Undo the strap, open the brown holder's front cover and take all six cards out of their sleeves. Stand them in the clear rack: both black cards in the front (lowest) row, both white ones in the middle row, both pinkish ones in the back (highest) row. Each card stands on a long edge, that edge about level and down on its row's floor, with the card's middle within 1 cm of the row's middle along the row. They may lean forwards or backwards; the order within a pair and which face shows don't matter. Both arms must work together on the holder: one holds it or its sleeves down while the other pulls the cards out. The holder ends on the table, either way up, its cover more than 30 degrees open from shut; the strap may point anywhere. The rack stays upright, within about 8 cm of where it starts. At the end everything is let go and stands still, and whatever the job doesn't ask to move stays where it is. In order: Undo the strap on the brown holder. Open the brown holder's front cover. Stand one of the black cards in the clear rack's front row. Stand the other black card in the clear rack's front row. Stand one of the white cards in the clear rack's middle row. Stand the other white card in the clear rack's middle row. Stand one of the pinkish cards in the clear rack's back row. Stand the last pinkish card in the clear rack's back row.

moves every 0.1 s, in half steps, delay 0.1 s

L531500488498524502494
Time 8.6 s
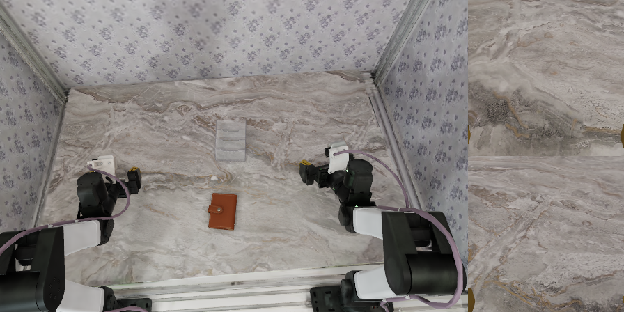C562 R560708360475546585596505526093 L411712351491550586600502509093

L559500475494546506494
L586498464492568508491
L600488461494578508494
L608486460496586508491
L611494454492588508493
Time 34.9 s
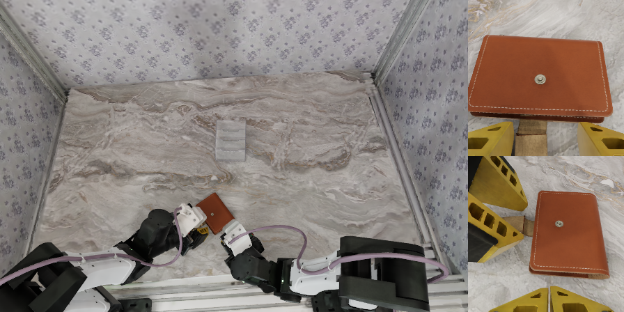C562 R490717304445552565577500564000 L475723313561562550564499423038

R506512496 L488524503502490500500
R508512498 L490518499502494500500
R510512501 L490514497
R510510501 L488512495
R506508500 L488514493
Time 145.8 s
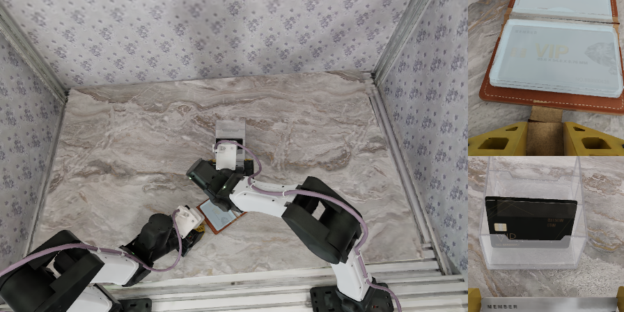C562 R496712360512560579599489493084 L473726314558561554568500427020

R483410513529504522500
R483420511527504521500
R487440511521504517500
R492468508513502513500
R496492506506502506500
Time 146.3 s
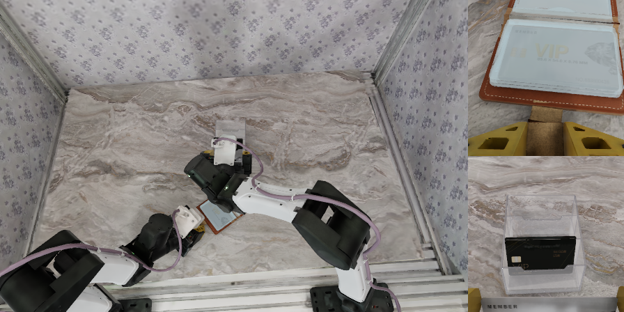C562 R494701361510551586600496491084 L473726314558561554568500427020

R496502502
R496500502
R496502500
R496502500
R496502500
R498502500
R498502500
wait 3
R501496526504500504500
R501490550509500511500
R504486574515502515500
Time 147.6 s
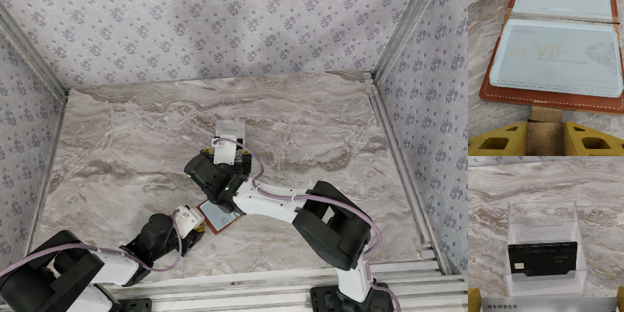C562 R493699362509549587600499490084 L473726314558561554568500427020

R505488588517502515500
R507492596517500513500
R501496594517498513500
R497492592517496515500
R495490592519496515500
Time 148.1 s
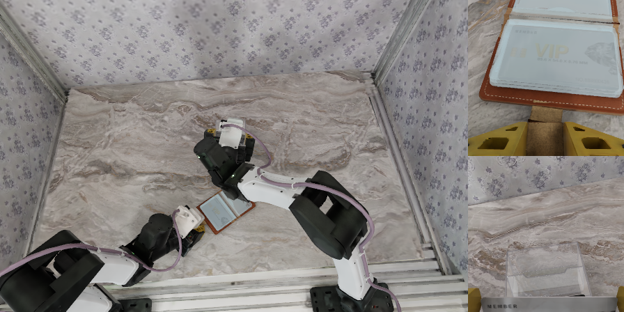C562 R496695378508538592598511486084 L473726314558561554568500427020

R495490588519496515500
R497494586517496515500
R497508558512494509500
R496522534508494504500
R495532514504492500500
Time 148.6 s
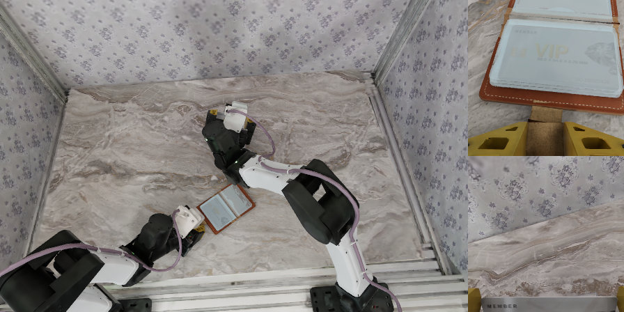C562 R497693389507530595597520486084 L473726314558561554568500427020

R494544506502492500500
R500552502498492498500
R504560498496494496500
R508562498494494494500
R508558498494494494500
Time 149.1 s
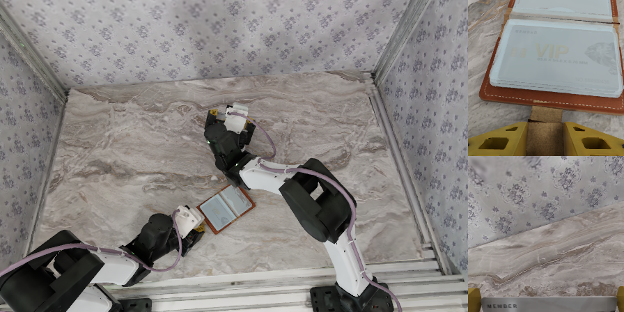C562 R496694390506527596596523487084 L473726314558561554568500427020

R512554499494494494500
R512552499496494496500
R510548499496494496500
R506542500496494496500
R504538504496494494500
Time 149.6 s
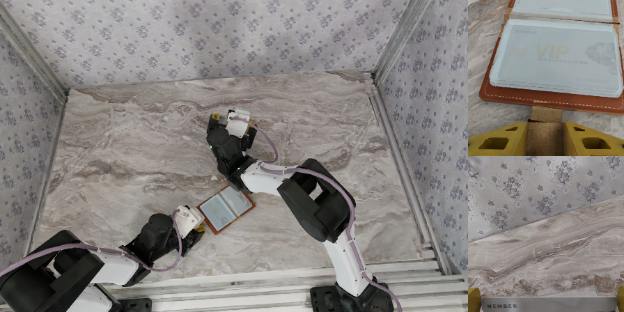C562 R498697389506527596596523487084 L473726314558561554568500427020

R502538504494494494500
R504540504494494494500
R504540504494494494500
R504536502494494494500
R506524502496496496500
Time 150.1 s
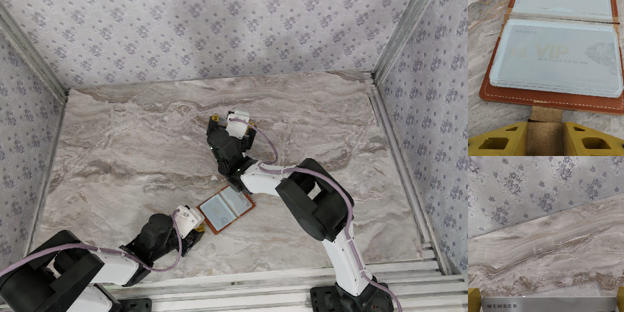C562 R497701389504529596597521489084 L473726314558561554568500427020

R504508504
R502496504
R500496502
hold
hold
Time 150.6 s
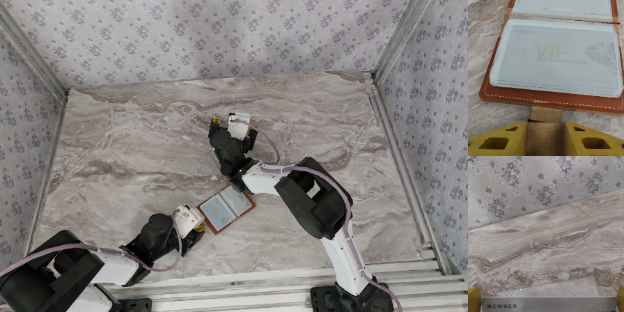C562 R498702389503529596597521490084 L473726314558561554568500427020

hold
R498506498500500496500
R496512498499498490500
R494518496499498486500
R494522496499496482500
R490520495501496482500
R490518495501496482500
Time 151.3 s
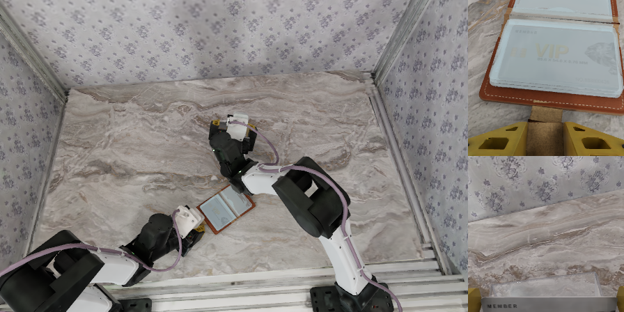C562 R498705389504530595599514492084 L473726314558561554568500427020

R490518495501498482500
R490516495501498480500
R488514495501498480500
R486510495501498482500
R486504495503498486500
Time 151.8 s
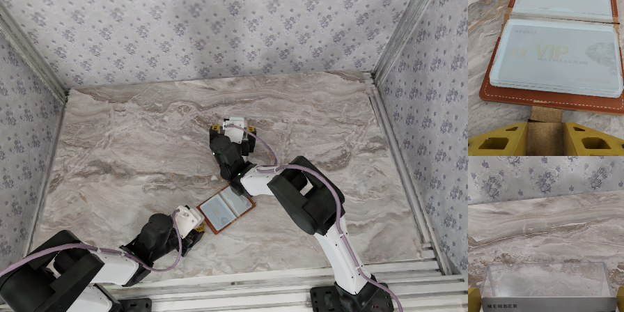C562 R497709389504530595600504495084 L473726314558561554568500427020

R488502495502500492500
R490500495
R490500495
R490500495
R490500495
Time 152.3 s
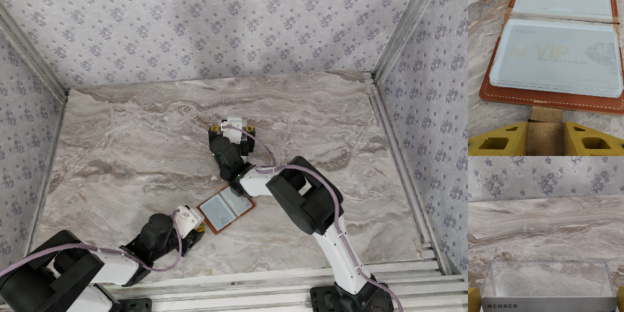C562 R497709389504529596600500496084 L473726314558561554568500427020

R492500496
R492500496
R494500498
hold
hold
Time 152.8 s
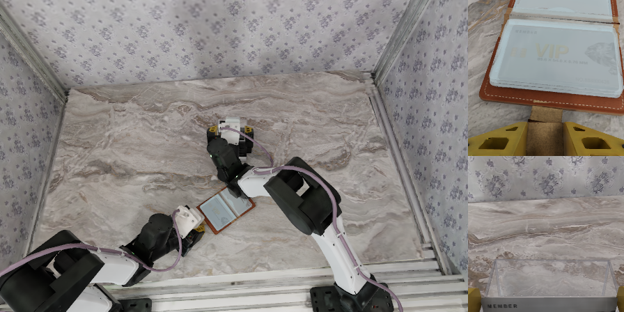C562 R495709389504528596600500495084 L473726314558561554568500427020

hold
hold
R502502500498500498514
R502502500498500498509
R502502500498500498507
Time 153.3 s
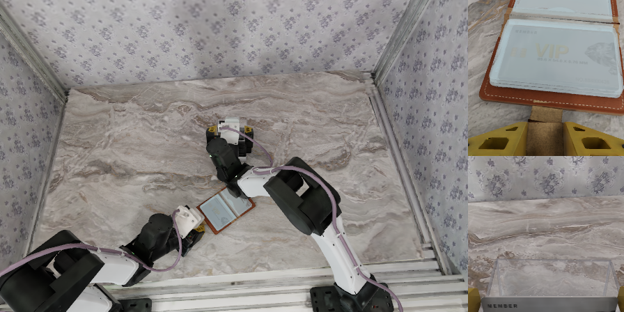C562 R495710389505529596600499495092 L473726314558561554568500427020

hold
R502496502
R500494502
R500480494
R501466486
R500452464
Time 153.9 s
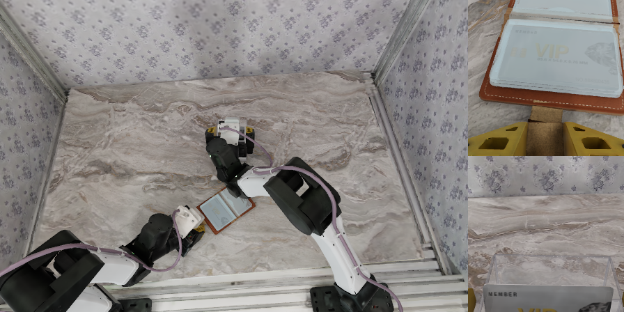C562 R496711388505530595600498495092 L473726314558561554568500427020

R499436444
R502430420502498502500
R507434410500494502500
R514452425
R522472425490490497500
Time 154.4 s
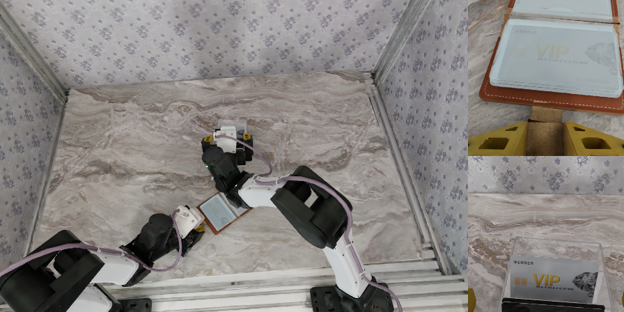C562 R493704377501531595600495500092 L473726314558561554568500427020

R526486419484484493500
R526492427484482493500
R514490423482476495500
R508494416480470495500
R510500422480472493500
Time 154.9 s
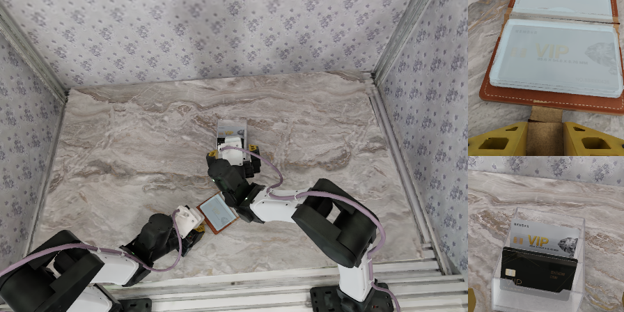C562 R497703364496539592599489509092 L473726314558561554568500427020

R510500416480470491500
R511502412479468489500
R512506421481470489500
R512506415479468489500
R515510411477468487500
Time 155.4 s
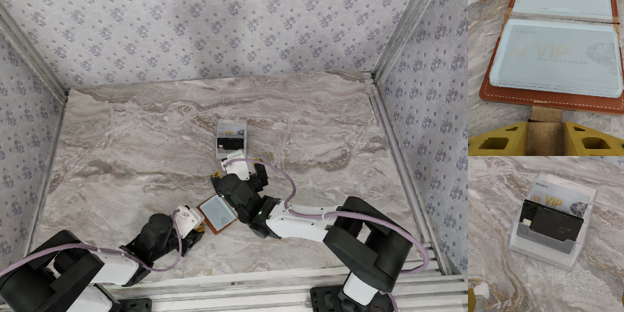C562 R499703348483551585595484528092 L473726314558561554568500427020

R514512417479472489500
R517512413477470487500
R519516407475468487500
R520518415477472487500
R519520413477470487500
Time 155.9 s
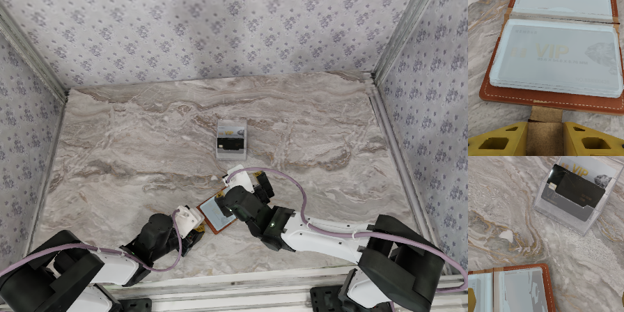C562 R500703335475561575588482544092 L473726314558561554568500427020

R517526409475468485500
R502536422479474487500
R487542441484482491500
R476546465490490495500
R473548477492496498500
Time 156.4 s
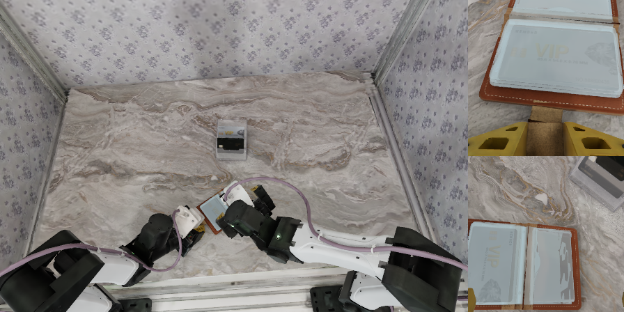C562 R498708322470571564578479560092 L473726314558561554568500427020

R473536487
R472510497499502510500
R468494502503504516500
R466488506503504516500
R466490506503504516500
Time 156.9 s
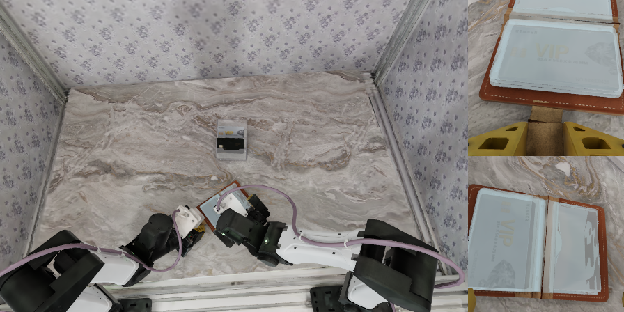C562 R497716320473575561575478562092 L473726314558561554568500427020

R468492506503504514500
R470492504505504514500
R470492504505504514500
R474490507505506514500
R480486509505506514500
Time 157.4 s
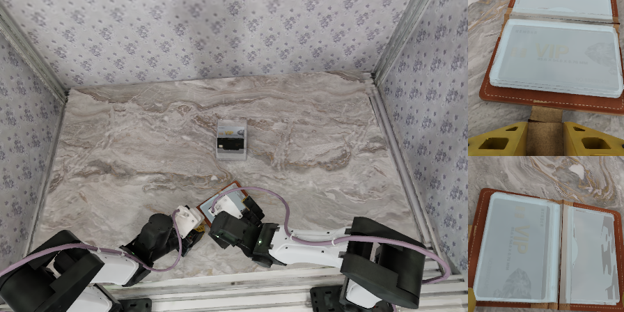C562 R493718319472575560575478562092 L473726314558561554568500427020

R483482509505506514500
R485482509505506514500
R486482507505506512500
R486482507505504512500
R488486505503504510500
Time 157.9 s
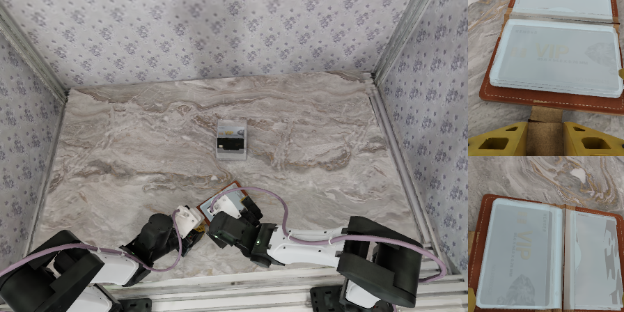C562 R492718320471573561576480561092 L473726314558561554568500427020

R492488506504502508500
R496492504
R498496502
hold
hold
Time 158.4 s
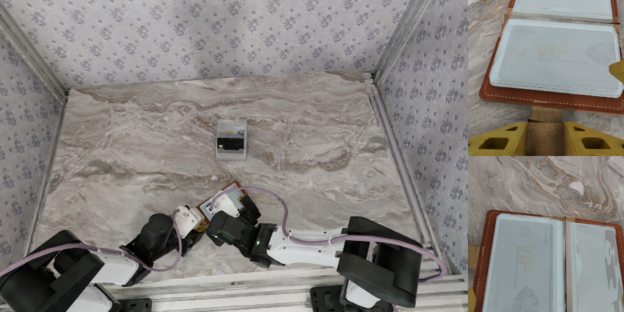C562 R490716321468571563578482560092 L473726314558561554568500427020

R504500498
R504502498
R504502498
R504502498
R504502498
R504502498
R504502498
R504508498
R502516498
R502524500
R502530500
R504534500
R504538500
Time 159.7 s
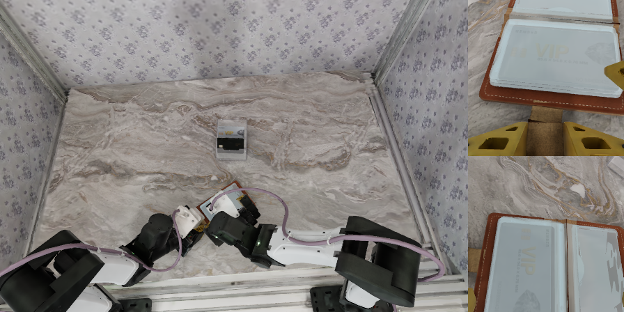C562 R490717321467570563578483560092 L473726314558561554568500427020

R504536500
R504534500
R506534500
R506534498
R506528500
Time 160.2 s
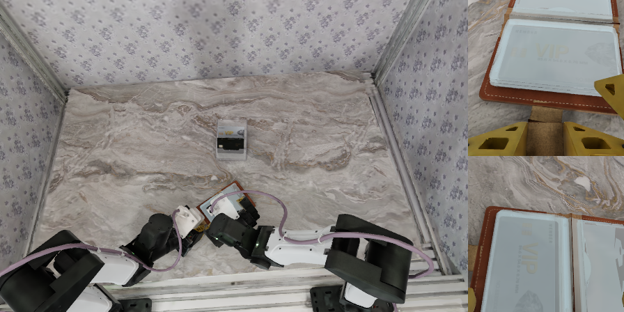C562 R490720321467570563578483560092 L473726314558561554568500427020

R506524500
R506520500
R508522498496500494500
R508522498496500494500
R508522498496500494500
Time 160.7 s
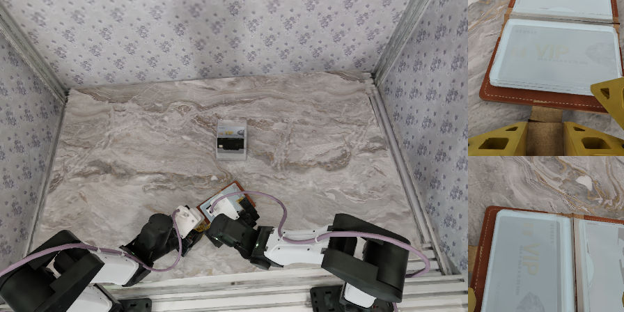C562 R489721321467570563578483560092 L473726314558561554568500427020

R508518498
R506512498
R504506500
R502504498
R502504498
R500504498
R502504498
R500504498
hold
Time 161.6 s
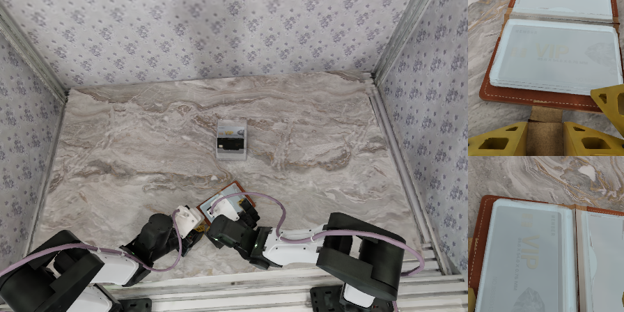C562 R490723321468571563578482560092 L473726314558561554568500427020

hold
R504502500
R508502502
R510502505
R512500507
R516500509
R519500511
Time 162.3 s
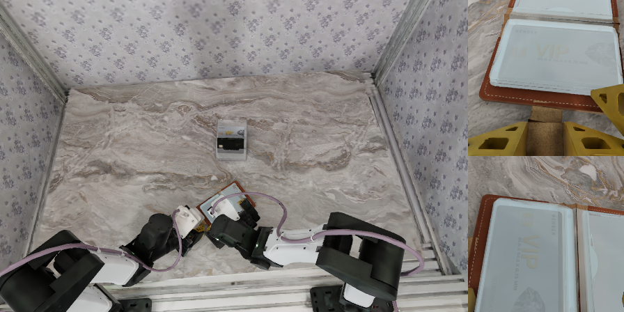C562 R490724321467571562578483561092 L473726314558561554568500427020

R520500509
R520498509
R520498507502502494500
R520498507502502494500
R520498507502502494500
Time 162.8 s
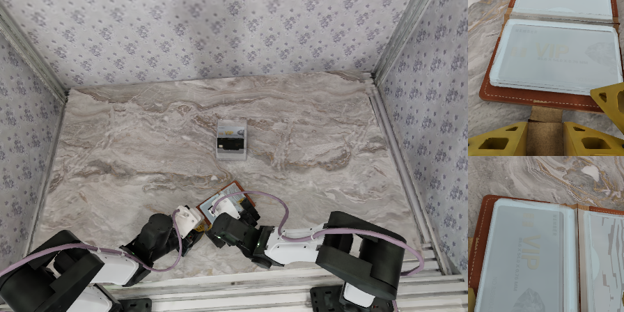C562 R490724321465571561577485562092 L473726314557561554569500427020

R520498507502502492500
R520498507502502492500
R520498505500504494500
R516500503500504494500
R510500501
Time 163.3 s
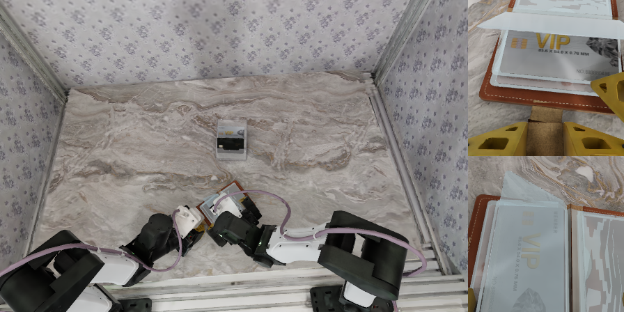C562 R491723322466571562577484562092 L473726314558561554569500427020

R510502501
R508500500
R506500502
R506500502
R504500502
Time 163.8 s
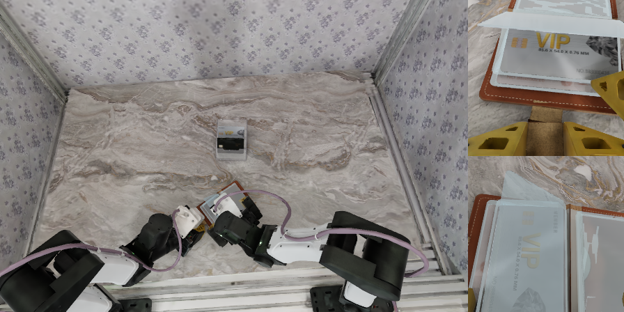C562 R492723322466571562577484561092 L473726314558561554568500427020

R504500502
R504500502
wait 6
R500500500
R498500498
R496500498
R492500496
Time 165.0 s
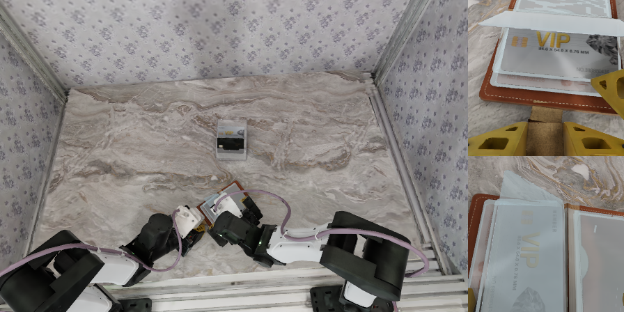C562 R492723322468571562578483560092 L473726314558561554568500427020

R492500496
R492500496
R492502496
R492502496
R492502498
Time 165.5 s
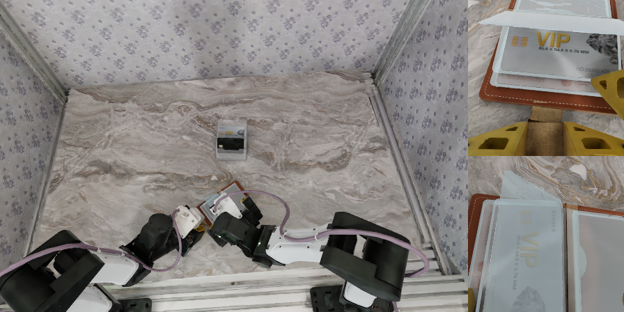C562 R492723322469571563578482560092 L473726314558561554568500427020

R492502496
R492502498
R492502498
R492502498
R492502498
R492502498
R494502498
R494502498
R494502500
R496502498
R496502498
R496502498
hold
R496498498
R494496496
R492490494
R494486496
R494486498
R496486498
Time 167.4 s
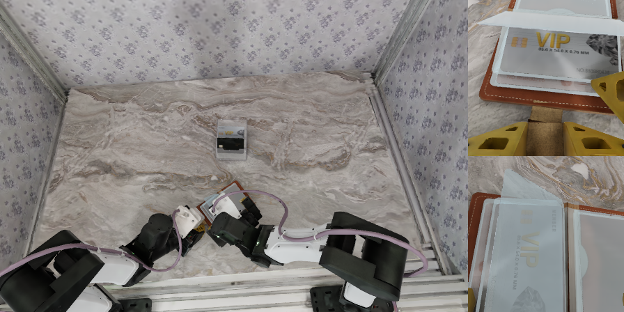C562 R492723322470572562578481560092 L473726314558561554568500427020

R496486498
R496486498
R494486498
R494486498
R494486498
R494486500
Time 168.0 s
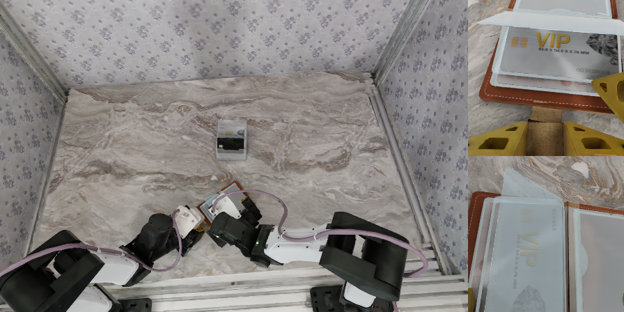C562 R492723321470572562578481560092 L473726314558561554568500427020

R494486500
R494488500
R494490502
R494492502
R494494502
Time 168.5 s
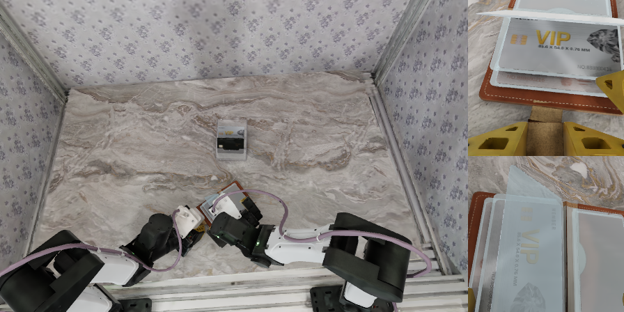C562 R492722321470573562578481560092 L473726314558561554568500427020

R494494502
R494494502
R494494502
R494496502
R494496502
R494496502
R494496502
R494496502
R494496502
R494496502
R494496502
R492498500
R490498497
R486498495
R484500493
R486500495
R492502500
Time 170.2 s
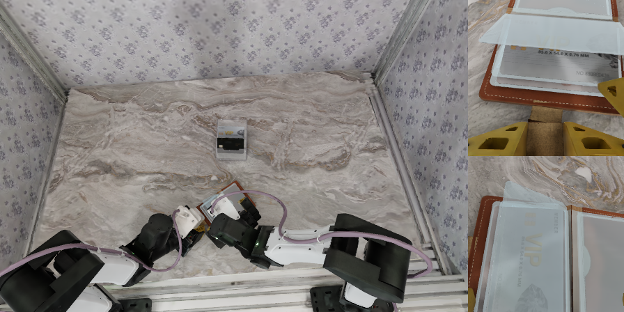C562 R491721320469572562577481561092 L473726314558561554568500427020

R496506502
R498506502
R498506500
R498506500
R498506500
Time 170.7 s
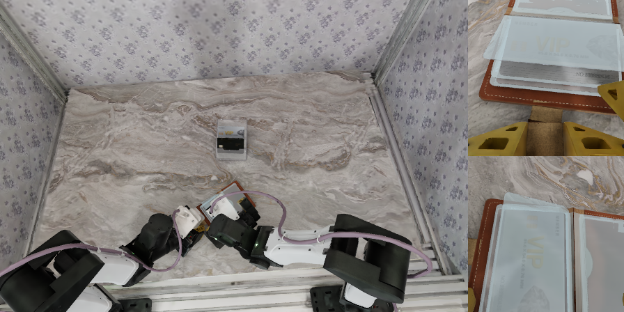C562 R490721320468572562578482560092 L473726314558561554568500427020

R498508500
R500510500
R502508500
R502506500
R500502500
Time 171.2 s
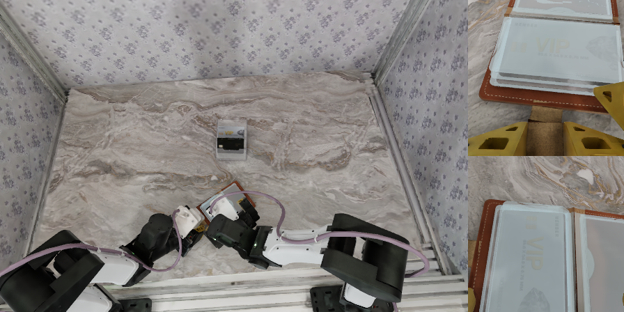C562 R490721320469572562578482560092 L473726314558561554568500427020

hold
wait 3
R504502502
R506502506
R510504509
R513506511
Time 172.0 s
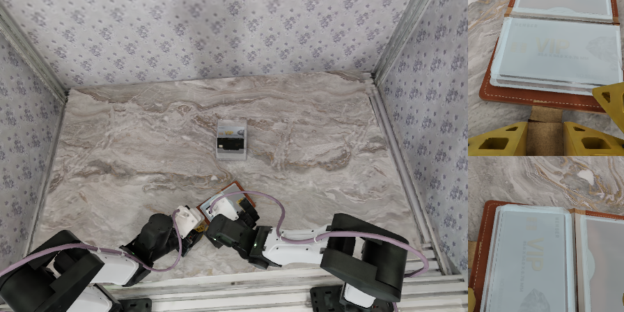C562 R490721320469571563578482560092 L473726314558561554568500427020

R514506509
R514508505
R514510503
R514510503
R514510503
R514510503
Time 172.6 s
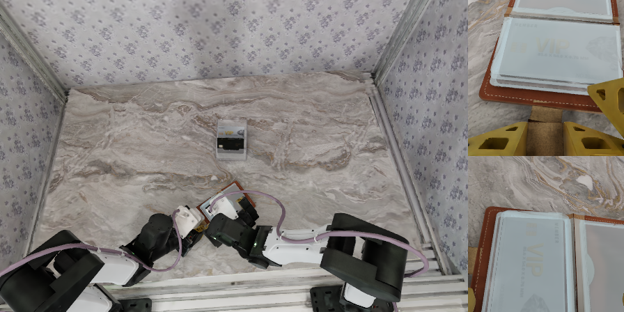C562 R489721321468570563578482559092 L473726314558561554568500427020

R512512499
R510510497
R506508494
R502504496
hold
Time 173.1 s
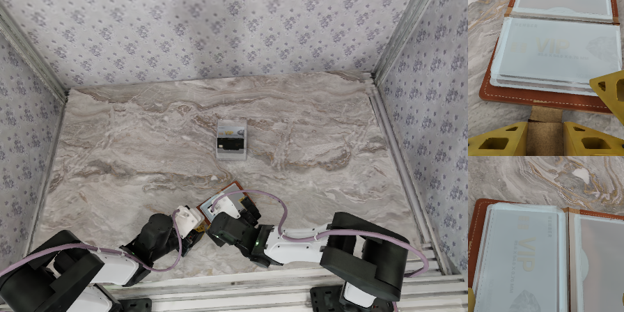C562 R491722322469572563578481560092 L473726314558561554568500427020

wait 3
R500500500
R500504500
R500506500
R500508502
R500508502
